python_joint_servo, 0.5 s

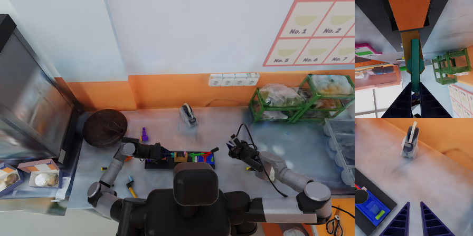R joints -58 -120 75 -136 -32 6 -39, 394 -290 216, 72 38 -58, 57 -80 19, 19. L joints -30 50 -22 -94 110 65 -9, 373 61 128, 5 -86 -50, 99 -3 16, 13. Camera -100 49 1320, 53 -3 -85, -5 -100 1
right.servo_j([-1.011, -2.100, 1.307, -2.367, -0.560, 0.097, -0.673])
right.gripper.move(0.019)
left.servo_j([-0.529, 0.869, -0.382, -1.647, 1.919, 1.141, -0.154])
left.gripper.move(0.013)

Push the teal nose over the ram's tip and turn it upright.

left.servo_j([-0.657, 0.842, -0.437, -1.481, 1.973, 1.257, -0.264])
left.gripper.move(0.000)
